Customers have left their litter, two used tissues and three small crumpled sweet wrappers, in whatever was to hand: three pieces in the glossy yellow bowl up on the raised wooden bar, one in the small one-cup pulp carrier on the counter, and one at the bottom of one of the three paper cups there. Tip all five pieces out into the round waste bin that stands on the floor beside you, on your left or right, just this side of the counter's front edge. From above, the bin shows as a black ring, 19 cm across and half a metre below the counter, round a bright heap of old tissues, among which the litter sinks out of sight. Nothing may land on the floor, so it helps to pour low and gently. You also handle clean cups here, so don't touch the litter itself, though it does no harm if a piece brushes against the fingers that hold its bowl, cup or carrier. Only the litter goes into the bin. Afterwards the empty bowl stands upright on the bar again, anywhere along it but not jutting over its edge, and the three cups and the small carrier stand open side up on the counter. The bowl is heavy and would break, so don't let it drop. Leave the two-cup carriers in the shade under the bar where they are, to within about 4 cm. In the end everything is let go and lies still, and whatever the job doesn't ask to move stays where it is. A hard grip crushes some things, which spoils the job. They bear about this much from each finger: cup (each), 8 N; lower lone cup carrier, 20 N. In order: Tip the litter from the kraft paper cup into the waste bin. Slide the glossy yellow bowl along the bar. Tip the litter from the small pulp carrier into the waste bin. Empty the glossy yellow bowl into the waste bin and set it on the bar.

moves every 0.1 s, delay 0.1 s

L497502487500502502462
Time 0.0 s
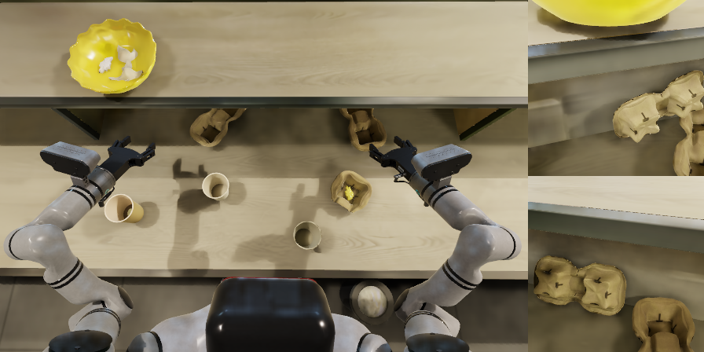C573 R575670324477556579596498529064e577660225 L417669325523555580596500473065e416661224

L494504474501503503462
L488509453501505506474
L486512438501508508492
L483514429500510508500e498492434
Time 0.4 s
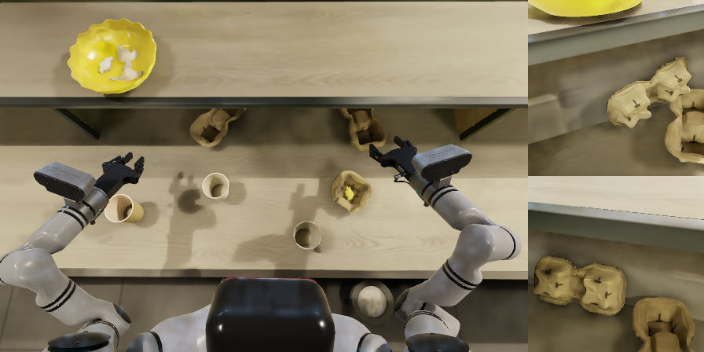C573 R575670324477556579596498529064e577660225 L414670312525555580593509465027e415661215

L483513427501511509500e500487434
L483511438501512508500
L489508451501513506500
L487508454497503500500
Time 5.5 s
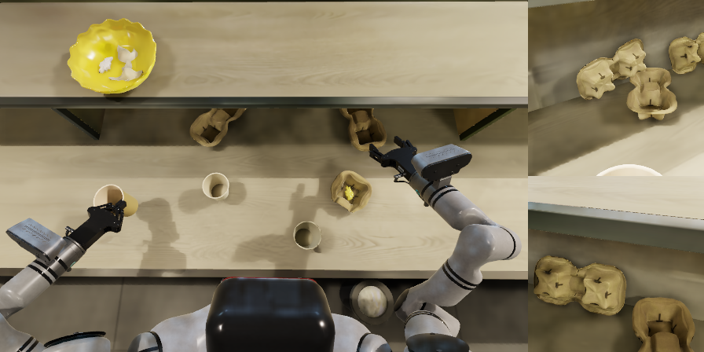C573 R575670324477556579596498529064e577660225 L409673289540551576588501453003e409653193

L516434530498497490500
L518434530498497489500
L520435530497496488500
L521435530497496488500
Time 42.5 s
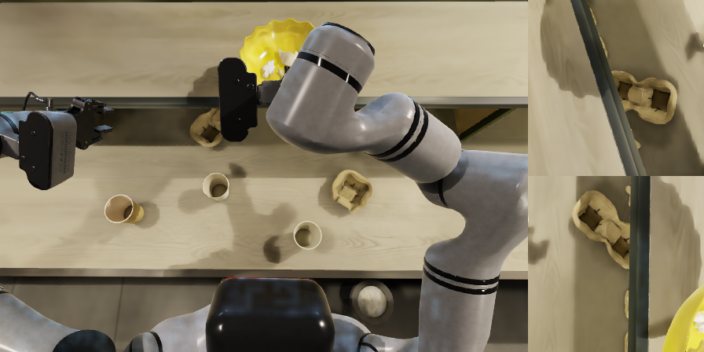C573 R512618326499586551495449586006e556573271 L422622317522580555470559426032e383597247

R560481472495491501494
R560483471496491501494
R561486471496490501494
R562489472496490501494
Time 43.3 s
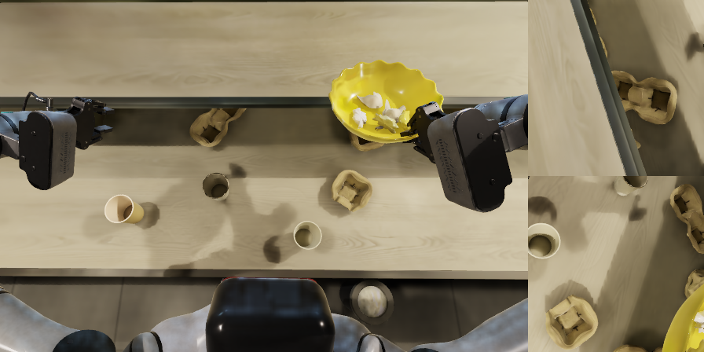C573 R561610301482592534464462585006e599572247 L422622317522580555470559426032e383597247

R561522477497492501494
R557529479497492502494e523512457
R551539482498493503494e520518460
R546544485500495503494
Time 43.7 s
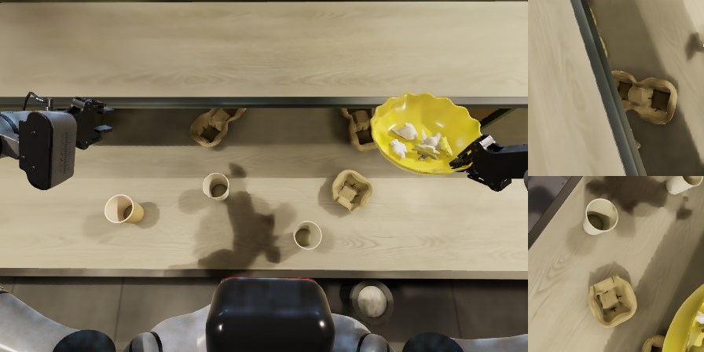C573 R584620291476593527450464579006e610579231 L422622317522580555470559426032e383597247

R539552487501495503494
R535557488502495504494
R532555482502495504494
R531553476502495503494
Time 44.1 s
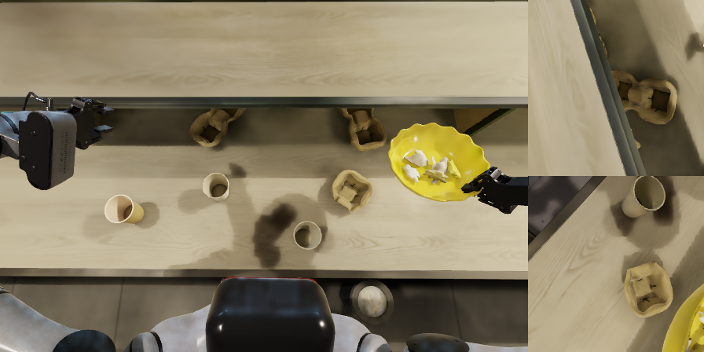C573 R600641284470592526443460572006e616593219 L422622317522580555470559426032e383597247

R530548469502494502494
R529544463502495502494
R527539456502495501494
R525535452502495500494
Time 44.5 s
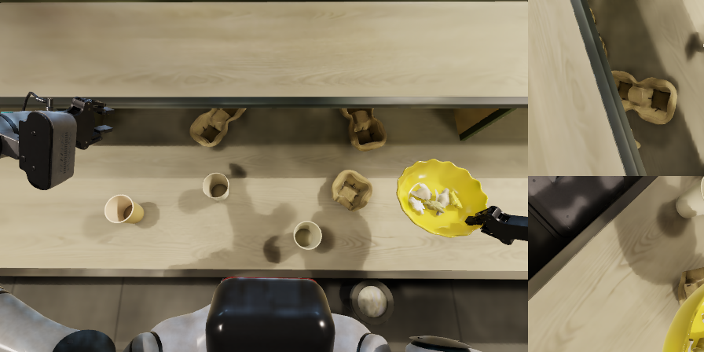C573 R613661270466590526436458564006e616605207 L422622317522580555470559426032e383597247

R523530448501495500494
R522527445501495499494
R520523442501495498494
R519520440501495499494
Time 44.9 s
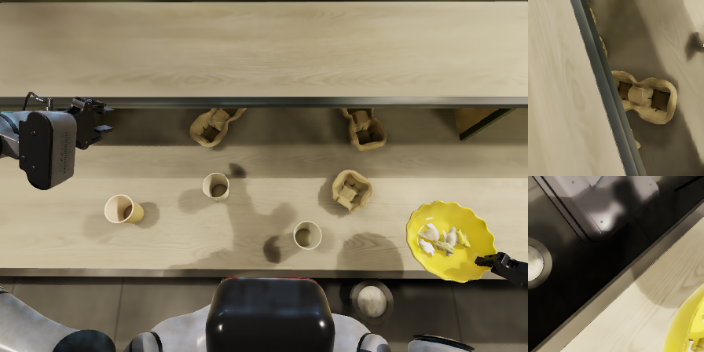C573 R623674248466591524428458556006e613610194 L422622317522580555470559426032e383597247

R517516438501495499494
R516514437501496498494
R513511441501497498494
R511509445500497498494
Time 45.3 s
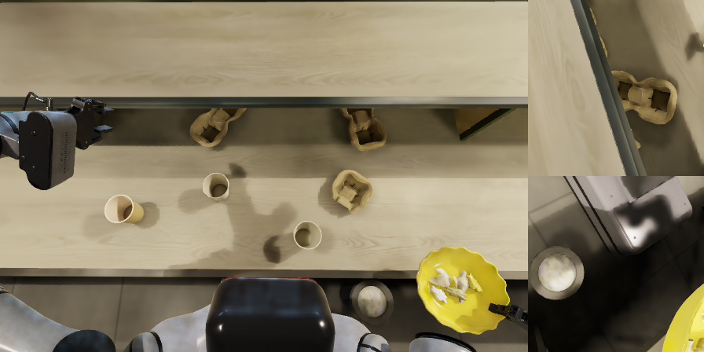C573 R630681222467592523422460548006e609610185 L422622317522580555470559426032e383597247

R507505461500498498494
R504502474500499499494
R502500490
R501499497
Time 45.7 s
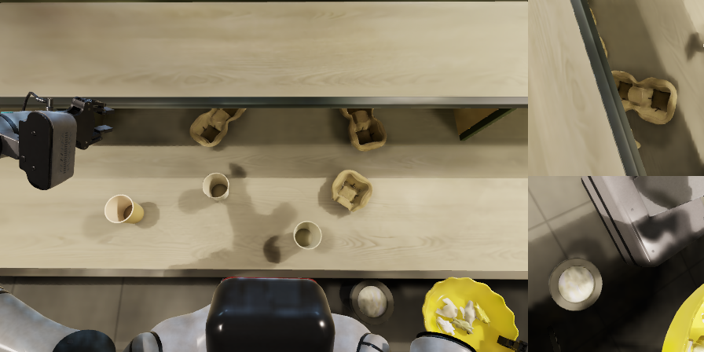C573 R633683207469592522419462545006e607608181 L422622317522580555470559426032e383597247

R500498501
R499498502
R499498502
R500498501
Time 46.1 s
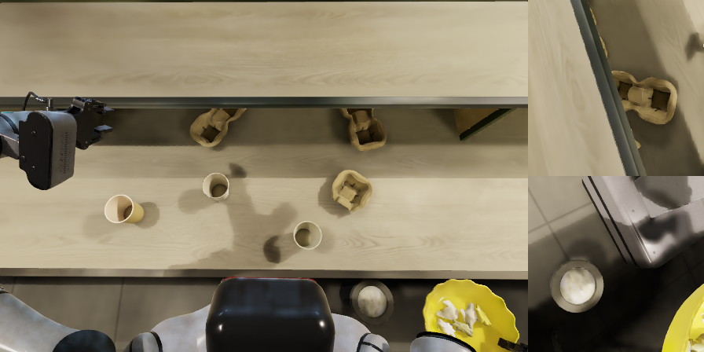C573 R633683206469592522419462545006e607608181 L422622317522580555470559426032e383597247

R499499501
hold
hold
hold
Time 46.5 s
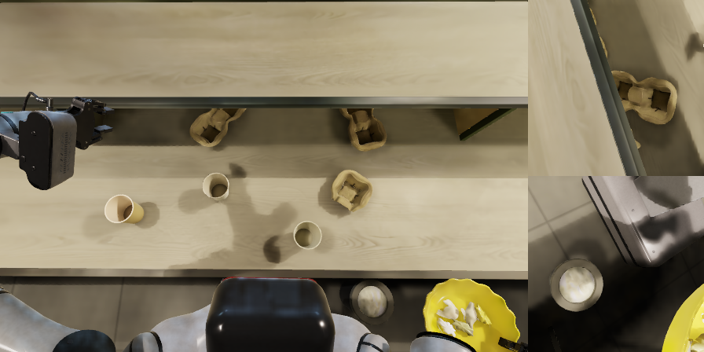C573 R633683207469592522419462545006e607609181 L422622317522580555470559426032e383597247

hold
R503511495499497499494
R506521490498494497494
R511539486496489493494
R515552483495484491494
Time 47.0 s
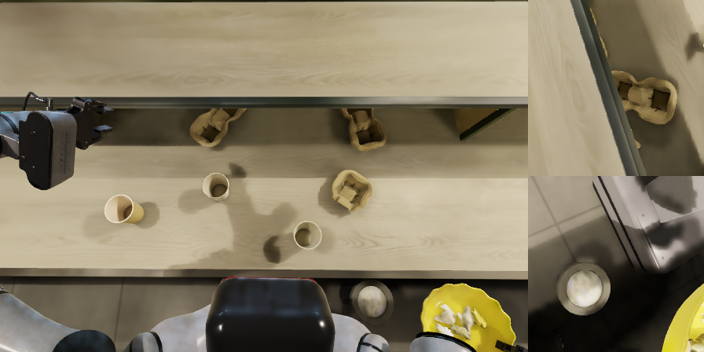C573 R634689203470594518415466540006e607611182 L422622317522580555470559426032e383597247

R523558487494483488494
R529558493495484486494
R539548506499487483494
R545537514501491482494
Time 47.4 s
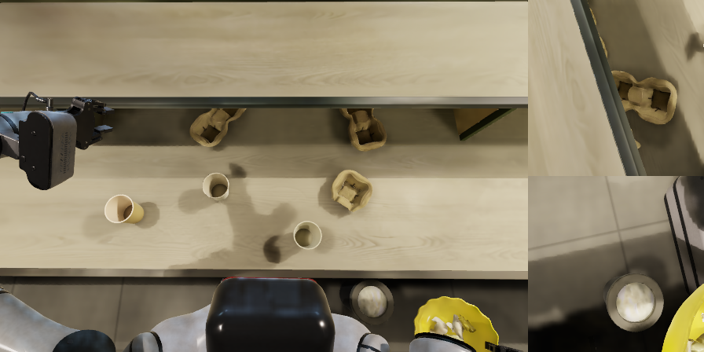C573 R645712198486599505403485521006e606620184 L422622317522580555470559426032e383597247

R539539517502493482494
R527546515502495484494
R509555509501497487494
R501559505501498488494
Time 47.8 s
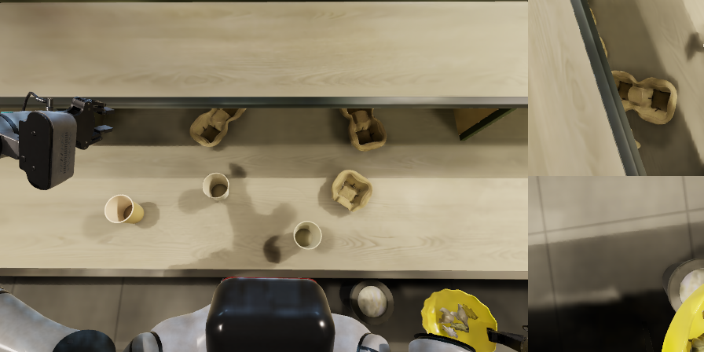C573 R659729203510599507401509512006e603630186 L422622317522580555470559426032e383597247

R493559503501499491494
R491556502500500491494
R491550504500499491494
R490545504500499491494
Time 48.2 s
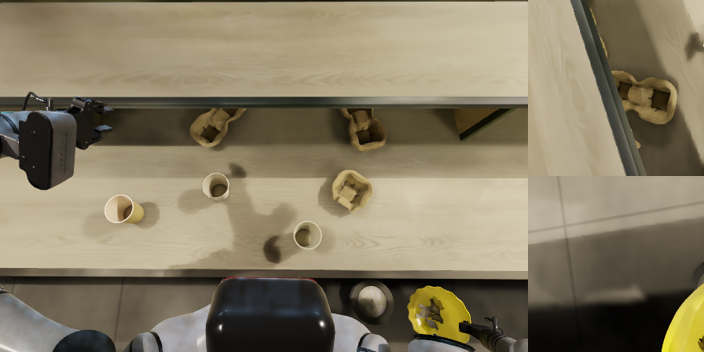C573 R657752203523597507403523512006e595643189 L422622317522580555470559426032e383597247

R491535503500500491494
R491526504500499491494
R492519503500499491494
R492516503500499491494
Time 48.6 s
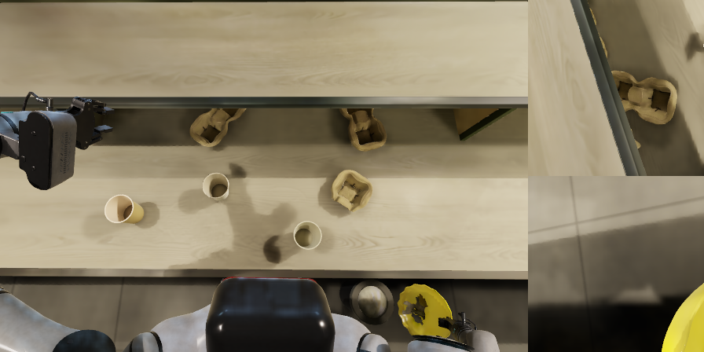C573 R653767204537593507407536512006e586652193 L422622317522580555470559426032e383597247

R492513503500499491494
R492511502500499492494
R491508503500498492494
R492505502500499491494e476512503
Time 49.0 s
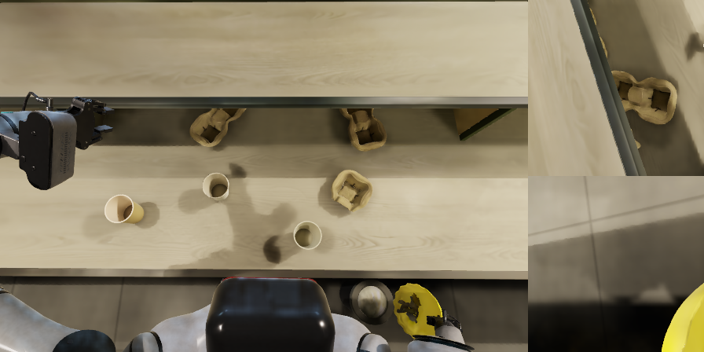C573 R649771204545589507411544512006e580656194 L422622317522580555470559426032e383597247

R491503502500499491494
R489503503500500492494
R490500505500499491494
R492497505501499490494
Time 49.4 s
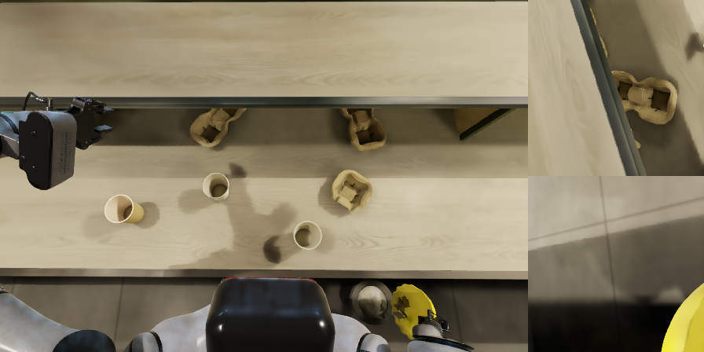C573 R645773203555583506417554511006e570660195 L422622317522580555470559426032e383597247

R490494504501499490494
R490491500500499490494
R488488501500500489494
R487487502500499488494
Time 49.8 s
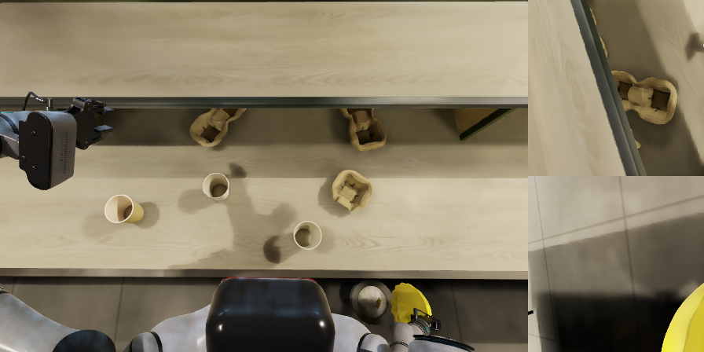C573 R639770204567574507426566511006e561662195 L422622317522580555470559426032e383597247

R487488502500499488494
R489488501500499490494
R497490503501500493494
R503493500500500496494
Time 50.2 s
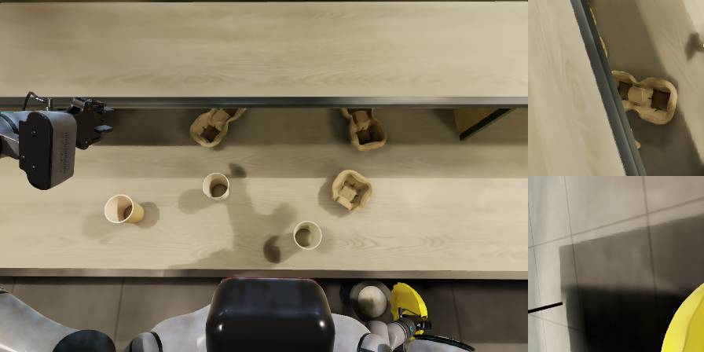C573 R634768205574567507433573511006e556663196 L422622317522580555470559426032e383597247

R504495502
R505495505
R505495503
R505495503
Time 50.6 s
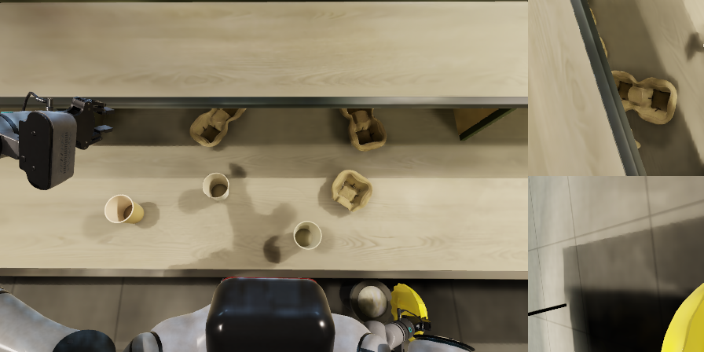C573 R634767204575566506434574511006e556663196 L422622317522580555470559426032e383597247

R504497503
R502498502
R501499502
hold
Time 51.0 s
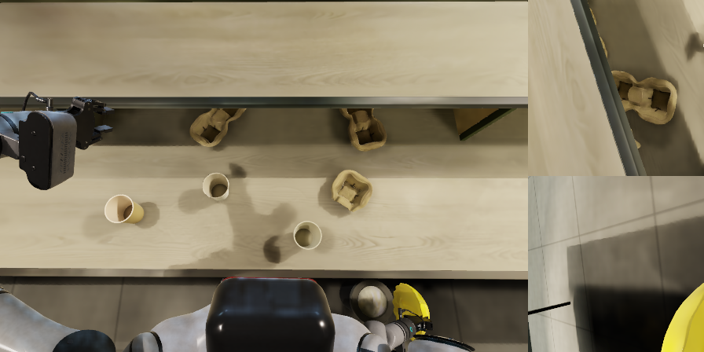C573 R635766205576565507435575510006e556663195 L422622317522580555470559426032e383597247

hold
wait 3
R504491494502499502494
R509481489504498504494
R514467475504498507494
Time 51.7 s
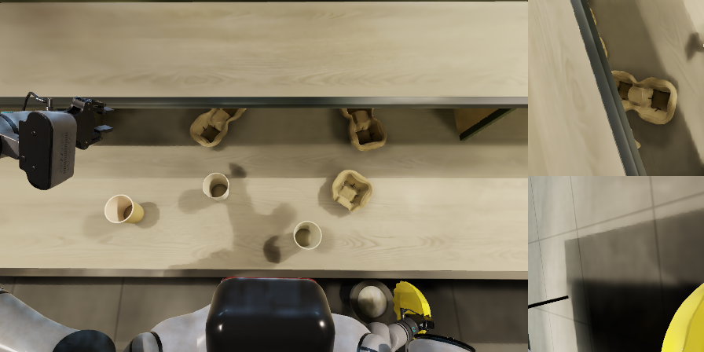C573 R636764206575566511433574511006e555660190 L422622317522580555470559426032e383597247

R516459470504496510494
R518448470505497512494
R516445471503498514494
R511441480502500517494e514461464
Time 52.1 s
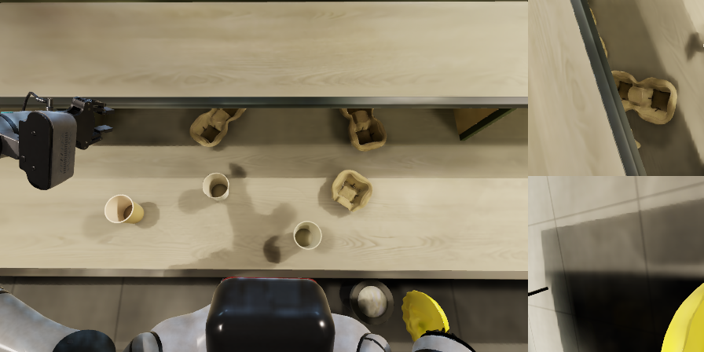C573 R641747197562576520422561514006e554647171 L422622317522580555470559426032e383597247

R507438485502501521494
R499436492499501525494
R493435496497503528494
R485436507496503528494
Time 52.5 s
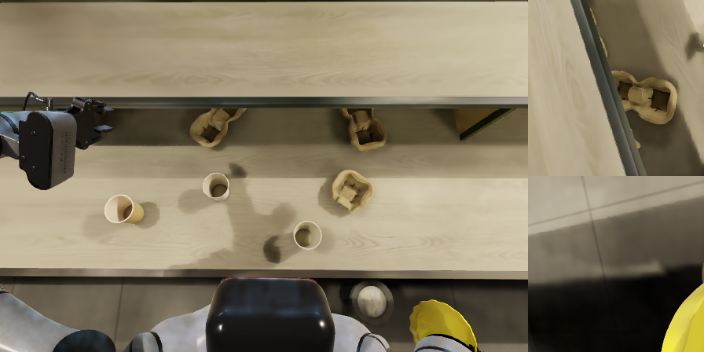C573 R642722193535591521407531520006e567628159 L422622317522580555470559426032e383597247

R478438512495505529494
R475442523497504527494
R475443532499504524494
R474447540500504520494
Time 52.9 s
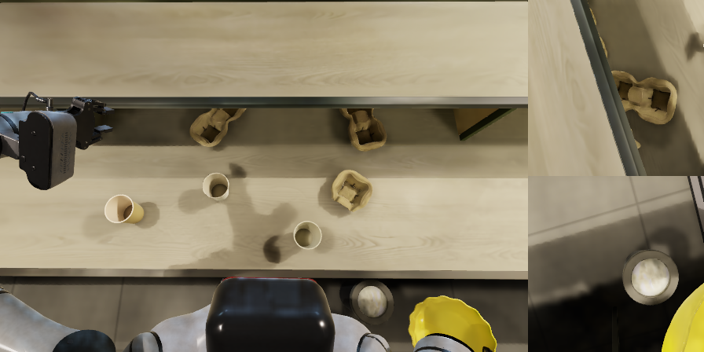C573 R634697200498599517404493528006e588609162 L422622317522580555470559426032e383597247

R473451543501503517494
R474453547502503515494e524488524
R475455548502503514494e523491525
R476457551503502512494
